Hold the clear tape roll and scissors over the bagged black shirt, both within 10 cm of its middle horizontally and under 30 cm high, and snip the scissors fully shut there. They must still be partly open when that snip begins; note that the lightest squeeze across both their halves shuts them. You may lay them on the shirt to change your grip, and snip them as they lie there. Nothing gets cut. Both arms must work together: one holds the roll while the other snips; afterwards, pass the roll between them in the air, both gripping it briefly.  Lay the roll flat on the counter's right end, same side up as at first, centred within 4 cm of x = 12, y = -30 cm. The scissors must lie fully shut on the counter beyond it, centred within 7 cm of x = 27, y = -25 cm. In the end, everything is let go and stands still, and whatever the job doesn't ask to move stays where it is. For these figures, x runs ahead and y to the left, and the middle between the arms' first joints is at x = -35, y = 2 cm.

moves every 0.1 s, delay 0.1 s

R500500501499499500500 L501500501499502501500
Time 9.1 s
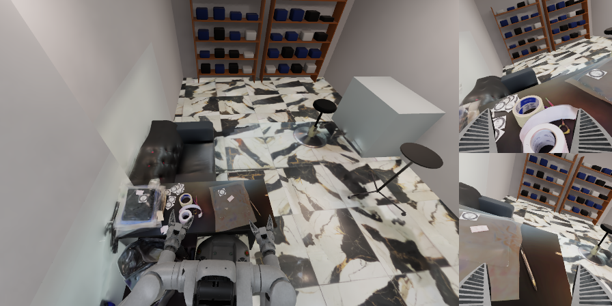C548 R559781365498540592595473513119e524740210 L437777371506535593594529483119e381720229

R501500501498498500500 L501501502499503502500
R503499502498497499500e526515497 L504503502498507505500
R502498504498497499500e533518498 L505505503496510507500
R500498505497495498500 L505508504494512509495e497495503
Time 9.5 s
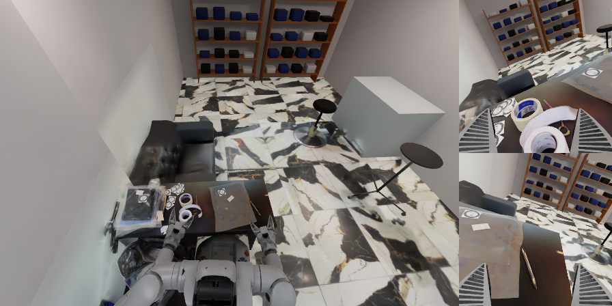C548 R560782365495543590595474517119e529746212 L438776373513537592590534474119e380718230

R502497505496494498500 L507508505494514510495e496498505
R503496507495493498500 L506504507495514510495
R503495509494492498500e540544533 L506505507495514510500
R503494510494491498500 L506507507495515511495
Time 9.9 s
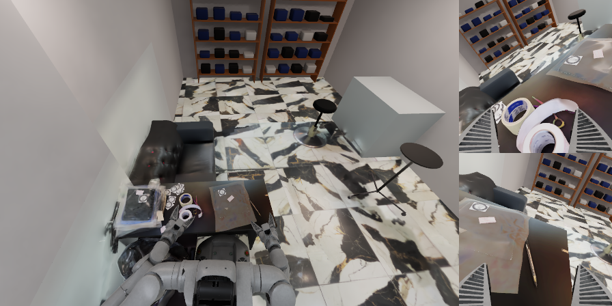C548 R562782366488551585592473529119e543758219 L441779375525547585577544453112e377715235

R502493511495491498500 L506506507494515511500e488499522
R502493511495491498500 L507506507494515511500e489500524
R503495510494491498500 L505503509496514511500
R504495510494491497500 L505504509496514511494
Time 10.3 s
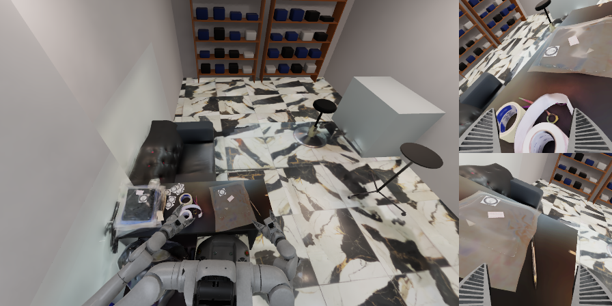C548 R563781369478559577587475543119e563770235 L444781378534558574557550435108e372712245

R505495510494491497500 L505505508495515511494
R505496510494491497500 L505504509495515511495
R506496510494491497500e555487538 L505504509495515511500
R506496509494491497500e554480534 L506504509495515511500
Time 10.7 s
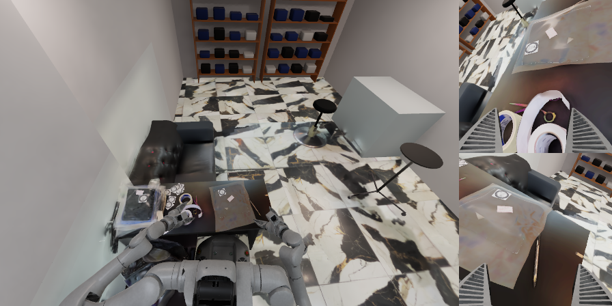C548 R564780372470567568579478557119e584771252 L446784380539569562534552421099e368707259

R509498508493492496500 L507503509495515511500
R508498508493492496500 L508503509496515511494e499489539
R507496509494492497500 L508503509496515511494e501489538
R507495509494492497500 L507501510496516510494
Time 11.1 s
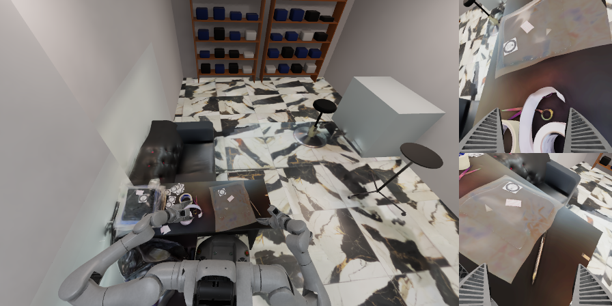C548 R566780374466574558572481567119e600763262 L449786382539578550512549414094e368702272

R506496509493491497500e533467526 L507501510496516510500
R505498508493491497500e532463523 L507501510496515511500
R510497510494492495500 L507501510496515511500
R509498509494493496500 L506490521498517513494e502513550
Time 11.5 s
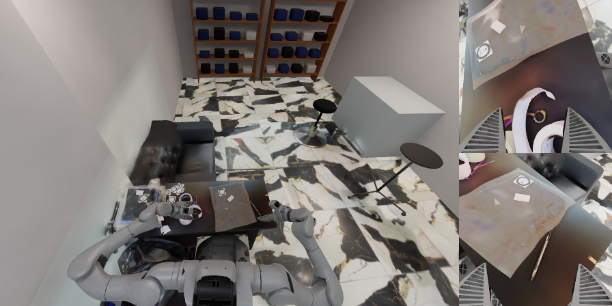C548 R569779377462581544562487578119e612750274 L452792381537587533488540409090e369700286

R507499508493493496500 L506484528498521515494e502532562
R508500509493495495500e519458522 L508483530497525517495e506540574
R510499511493497494500e519453521 L513481531496529519500e511525587
R514504510493499492491 L518480533495533521500e516500600
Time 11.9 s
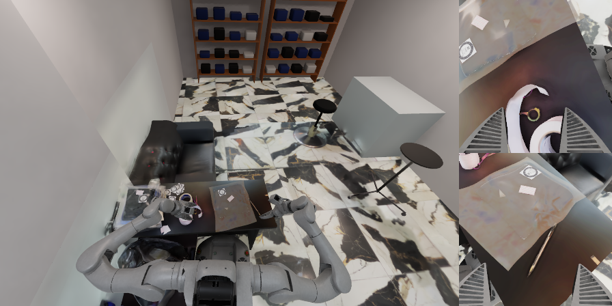C548 R571780380462587531555494583119e619737283 L450795382534591526477535409081e370706294

R515501512494500492491 L520479534495536523500e523474609
R514500513494501492490 L518480534494539526495e531449615
R516496516495501492494e504468529 L513480534494540529495e540431616
R513486518500501495500e501481520 L505480530496536528500e538427601
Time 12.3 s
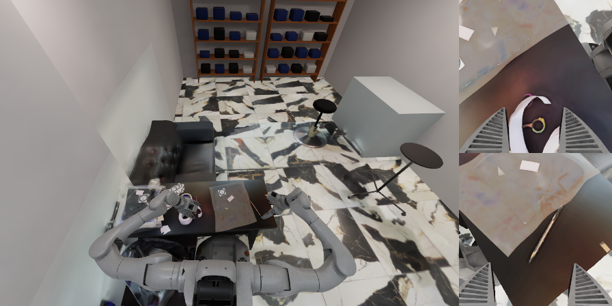C548 R574787380471594517554501584104e622725292 L458798385534593515461528412076e373709309

R510483520501502496500 L496480531497536530500e545418596
R509493513499502496500 L488481530498534531500e549415587
R503492512499501497500 L480482530499531530500e550416574
R503496509499501498493 L475482531501526527500e548423559
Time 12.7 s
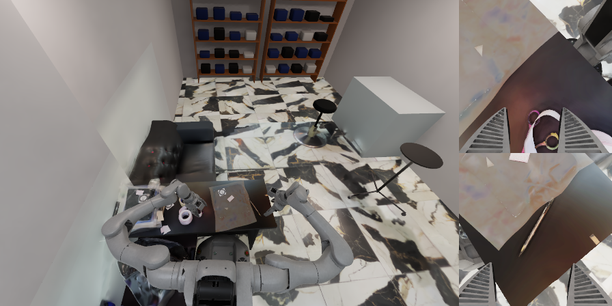C548 R578785384477596515555500584104e622722299 L465799386523597501437516424076e382700328

R501496508500501499493e500492509 L475482530502520523500e542436543
R503499505499501498500e501490507 L484479530503514515500e534453528
R505493507 L500482522503508506500
R504494508500501498500 L504495508501505503500
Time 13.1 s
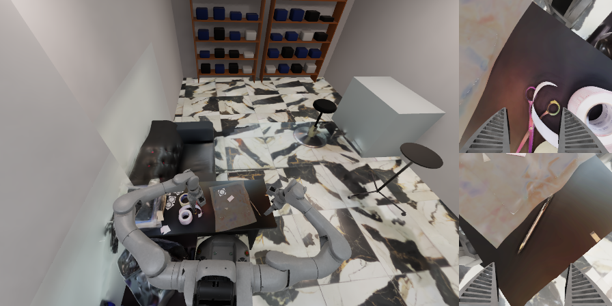C548 R578784386479597514555500583097e621721302 L459795394502600501421502439076e394684341

R504501504 L502502502499504503500
R501498504 L500501502499503502500e511488506
R501499502 L500499502e507489502
L502495505
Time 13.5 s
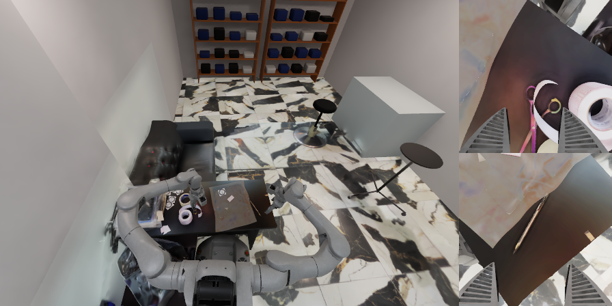C548 R579784386480597513556500583097e621721304 L459796394499600499419499442076e398682343

L501498502
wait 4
L501502499
L502504498
L504511495500499500482
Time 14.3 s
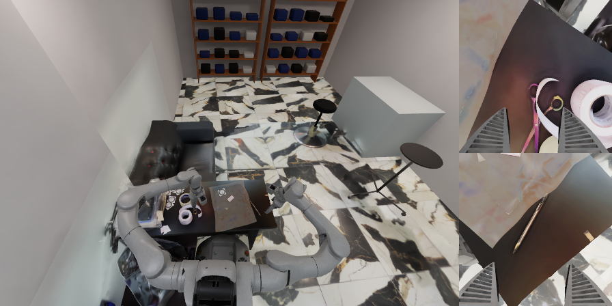C548 R579785387480597513556500583097e621721304 L460796395499600500418499442076e399680344

L505516493500499500482e509492504
L505521492500500500479e512490506
L508514498502500500487
L507514497501499500488
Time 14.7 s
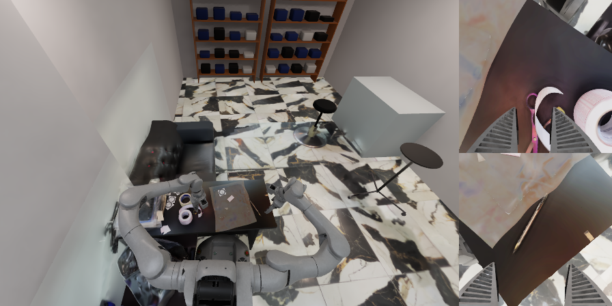C548 R579785387480597513556500583097e621721304 L462803392500600500419500441042e401679345

L504516495500500501495
L501514496e510496505
L501511498e510493504
L502502504
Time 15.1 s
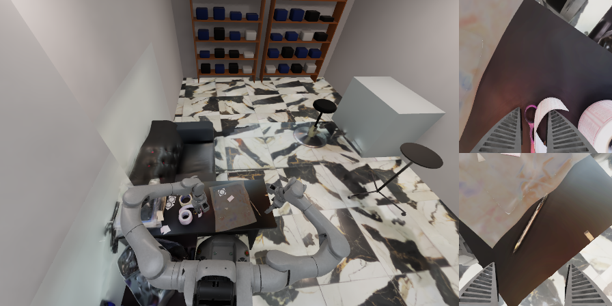C548 R579785387480597513556500583097e621721304 L463809390499600499419499441037e404679347

L501502502
L500503500
L499503500e506492501
L499502500e508490501
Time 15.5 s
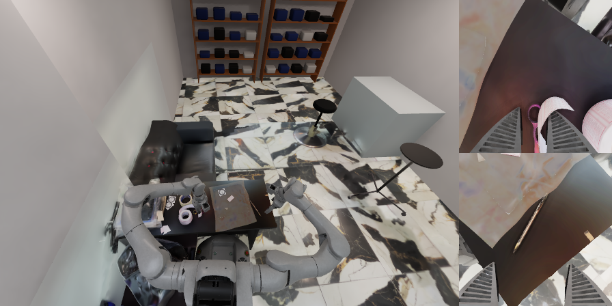C548 R579785387480597513556500583097e621721304 L463810390499600499419499441037e406678347

L499500503
L499501502
L499502501
L499502501
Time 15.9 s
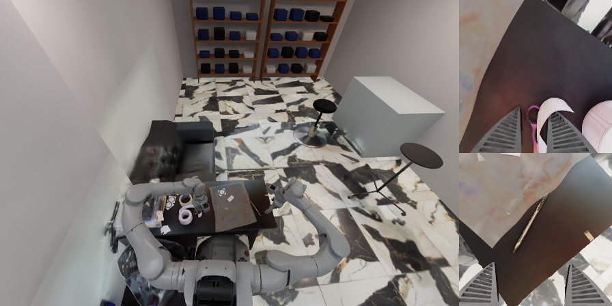C548 R579785387480597513556500583097e621721304 L463810390499600499419499442037e407676348

L499503501e506494501
L499503501501499500464e506494501
L499502502501500500464
L500500500500500500479
L500500500500500500480
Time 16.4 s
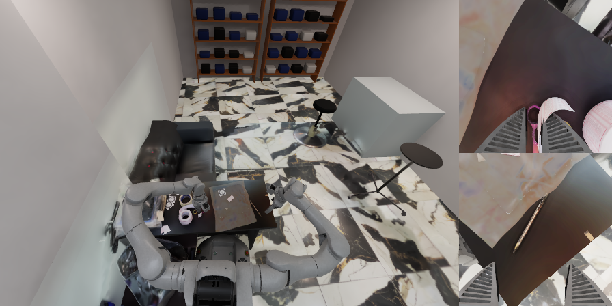C548 R579785387480597513556500583097e621721304 L463810391500600500419499441021e408674347

L500500500500500500480
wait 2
L501493500
L503485500
L506473500
L507466500
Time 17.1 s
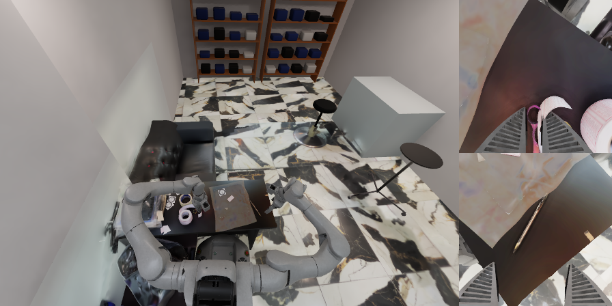C548 R579785387480597513556500583097e621721304 L464805390499600499419499441021e408672346

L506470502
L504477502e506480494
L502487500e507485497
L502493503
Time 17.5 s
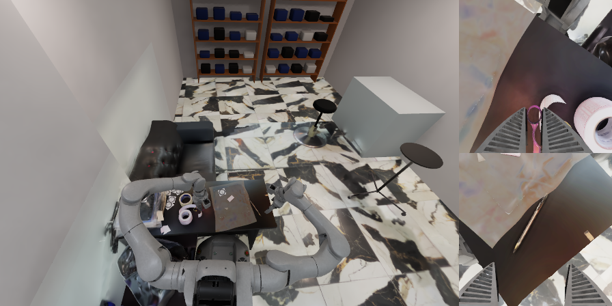C548 R579785387480597513556500583097e621721304 L465796390500600499419499441021e408667344

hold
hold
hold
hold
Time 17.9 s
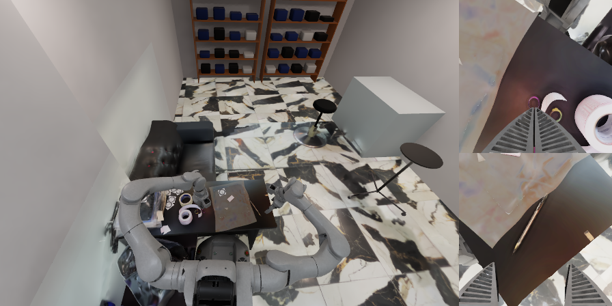C548 R579785387480597513556500583097e621721304 L466795390499600500419499441000e409665344

L497500503500500500540
L495500506500500500540
L495500507500500500540
L495501506500500500540e507494501
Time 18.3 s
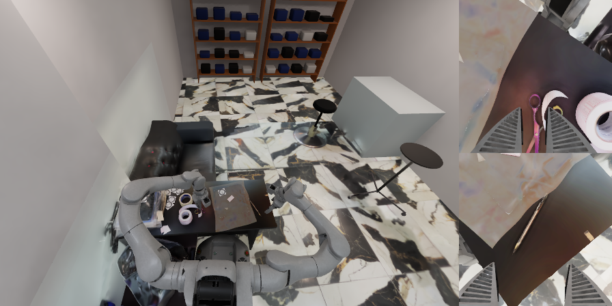C548 R579785387480597513556500583097e621721304 L465795392500600500419500441045e410665344

L494501504500500501531e508492501
L497497507501500501514
L498498506
L497500505
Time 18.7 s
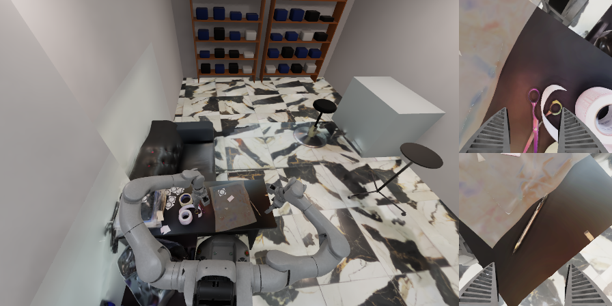C548 R579785387480597513556500583097e621721304 L463795394499600500419499441075e411664344

L498501502
L498501500e504496500
L499501499e504496500
L501498502
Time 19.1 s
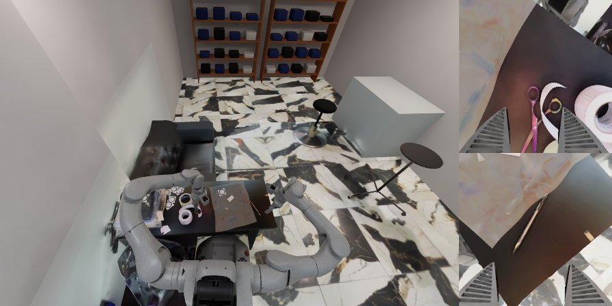C548 R579785387480597513556500583097e621721304 L462796395499600499419499441075e412663344

hold
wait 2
L501502499500500500496
L502505498
L503511497500501500484
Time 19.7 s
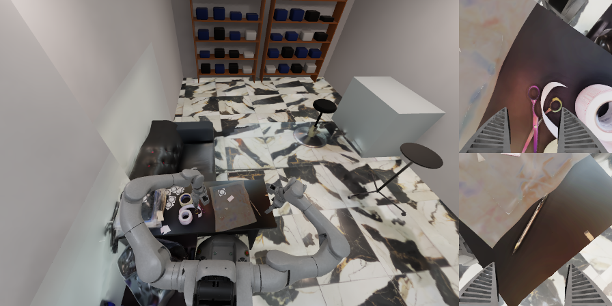C548 R579785387480597513556500583097e621721304 L463796395499600500419499441071e413664345

L504517494500501500486
L504521492500500500480
L503522492500500500486
L501516494499500501495
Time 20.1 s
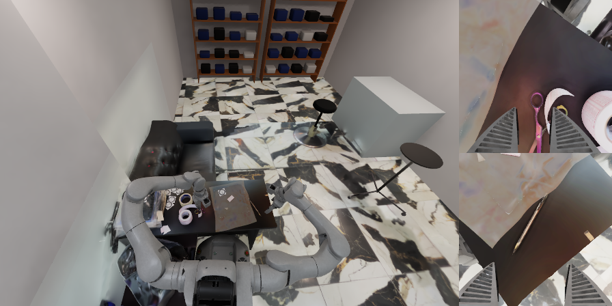C548 R579785387480597513556500583097e621721304 L465802393500600500419501442041e414665346

L500514495499500501496e506503505
L500513497500500500495
L499511497
L499510497
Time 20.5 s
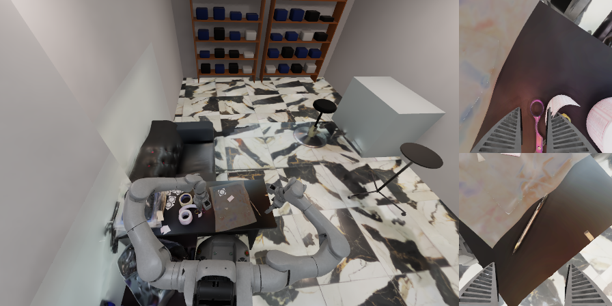C548 R579785387480597513556500583097e621721304 L466806392501600500419500442037e415667348

L498510498
L498509498
L497507499
L497505500
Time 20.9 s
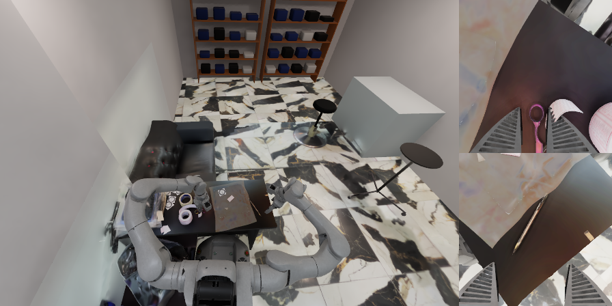C548 R579785387480597513556500583097e621721304 L466809391501600500418500442037e416668348

L497504500
L497504500
L497504500
L499503500
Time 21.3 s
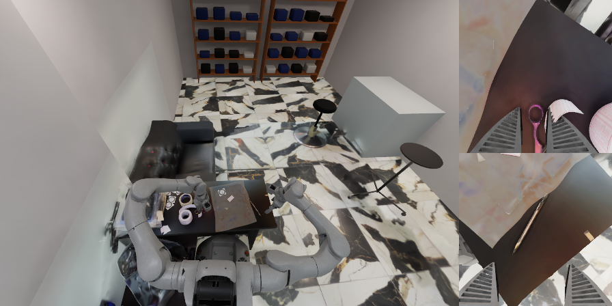C548 R579785387480597513556500583097e621721304 L466810391500600500419500442037e416669348

L499503501
L499503500
L499502500
L500502500
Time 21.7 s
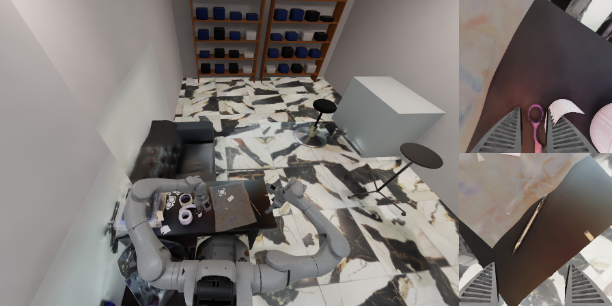C548 R579785387480597513556500583097e621721304 L466810392500600500419500442037e416669349

L500502499
L500502499
L500502500
L500502500
L500502499
L500502499
L500502500
L500502500
L500502499
L500502499
L500502500
L500502500
L500502499
L500502499500500500464
L500502500500500500464
L500501500500500500480
L499501499500500500480
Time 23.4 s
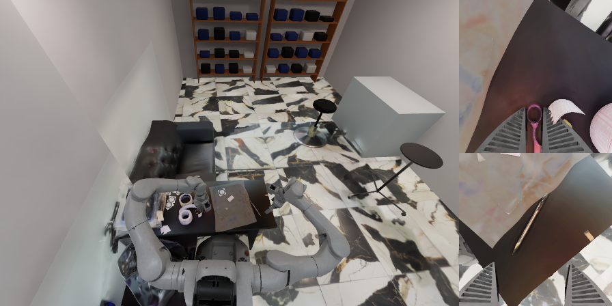C548 R579785387480597513556500583097e621721304 L466810392500600500419500442021e416669348

L499501499500500500480
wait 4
L501493499
L503485499
L505472500
L508463501
L508467501
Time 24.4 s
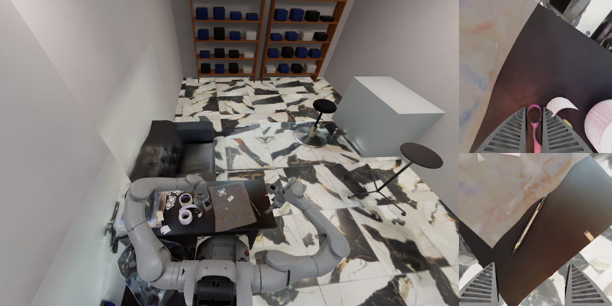C548 R579785387480597513556500583097e621721304 L467802391499600500419499441021e415665347

L506474500
L504485499
L503493500
L503498498
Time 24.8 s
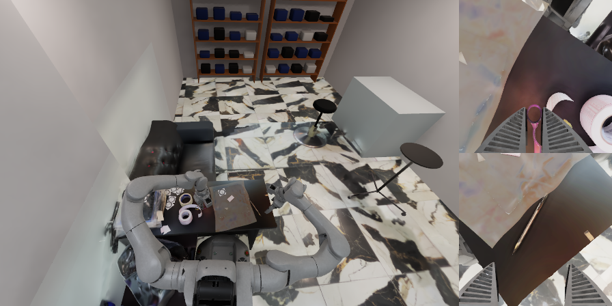C548 R579785387480597513556500583097e621721304 L468796392499600500419499441021e415662345

L503498498
L502498499
L502498499
L502498499
L501498499
hold
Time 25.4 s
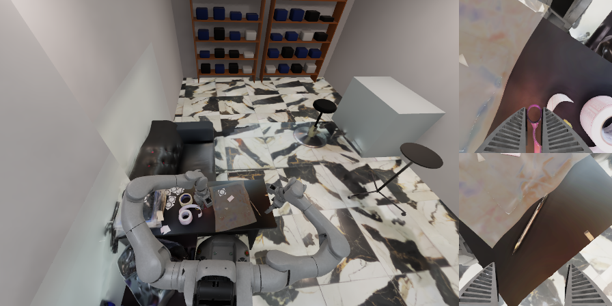C548 R579785387480597513556500583097e621721304 L468795391500600500419500442021e415661345

hold
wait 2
L506501501500498500490
L511501503500496500490
L522503506500491501490
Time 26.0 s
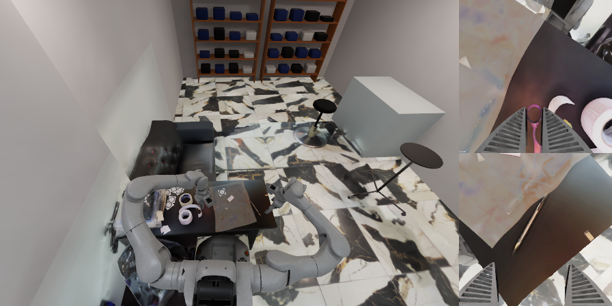C548 R579785387480597513556500583097e621721304 L471795391500600500420500440021e417661345

L530504509500488501490
L521505507500491501490
L521505506500491501490
L530504508500488500490
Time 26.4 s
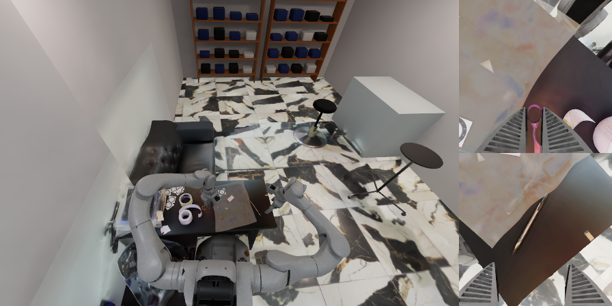C548 R579785387480597513556500583097e621721304 L481795393500600499429499429021e426663349

L534505510501487501490
L533507509501487501490
L534507509500487501490
L533506509500487501490
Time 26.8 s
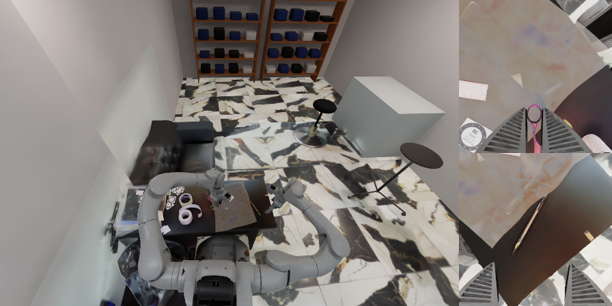C548 R579785387480597513556500583097e621721304 L496796396500600499444500417021e438666352

L534506508500487501490
L534506507500487501490
L534506507500487501490
L534507507500487501490
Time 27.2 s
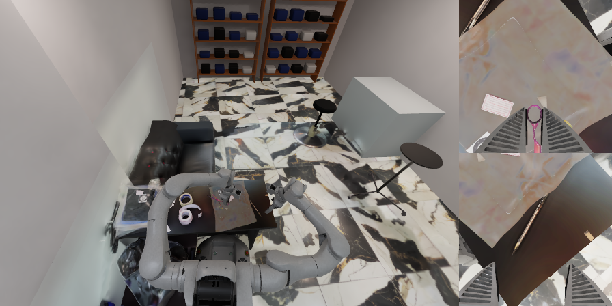C548 R579785387480597513556500583097e621721304 L511797400500600500460500408021e453672353

L534507506500488500490
L531507505500489500490
L525509504500492501490
L520510502499494501490
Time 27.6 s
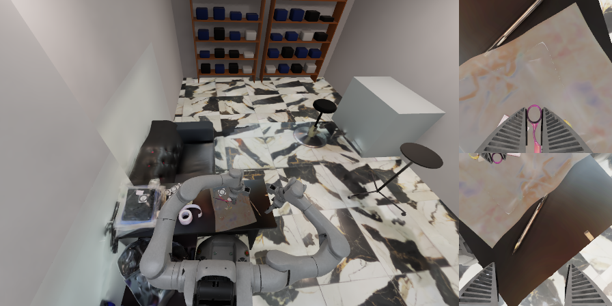C548 R579785387480597513556500583097e621721304 L522798402500600500473500404021e465677351

L516509502500495501490
L511508503500496501490
L507509502
L505509502
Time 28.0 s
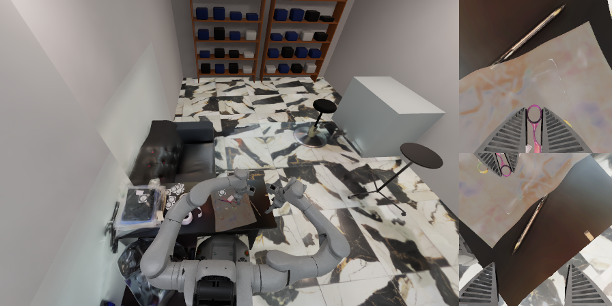C548 R579785387480597513556500583097e621721304 L529801403500600499479499402021e475683348

L504508501
L502507501
L502507502
L501505502
